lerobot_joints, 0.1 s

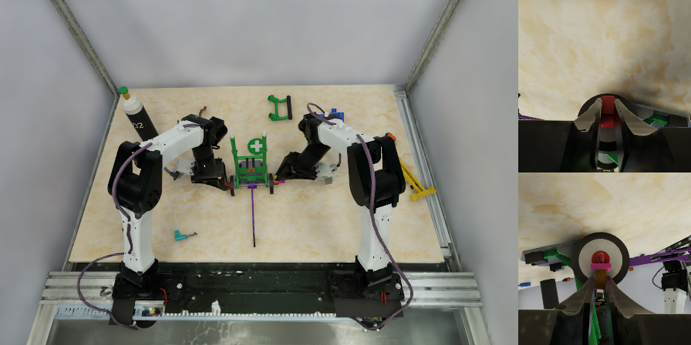R joints 19 118 84 -60 -31 106, 322 -76 63, -23 49 -84, -97 -7 22, 11. L joints -25 119 89 -72 7 -118, 305 110 39, -24 -2 -97, 97 6 -25, 14. Camera -158 -46 946, 49 4 -87, 1 -100 -4
{"right_j1.pos": 19.3, "right_j2.pos": 117.8, "right_j3.pos": 83.9, "right_j4.pos": -60.4, "right_j5.pos": -31.4, "right_j6.pos": 105.6, "right_grip.pos": 12, "left_j1.pos": -25.0, "left_j2.pos": 119.0, "left_j3.pos": 89.4, "left_j4.pos": -72.4, "left_j5.pos": 6.8, "left_j6.pos": -117.7, "left_grip.pos": 16}

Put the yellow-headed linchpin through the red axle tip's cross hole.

{"right_j1.pos": 19.2, "right_j2.pos": 118.8, "right_j3.pos": 84.4, "right_j4.pos": -61.1, "right_j5.pos": -31.2, "right_j6.pos": 105.7, "right_grip.pos": 0, "left_j1.pos": -25.0, "left_j2.pos": 119.0, "left_j3.pos": 89.4, "left_j4.pos": -72.4, "left_j5.pos": 6.7, "left_j6.pos": -117.7, "left_grip.pos": 0}
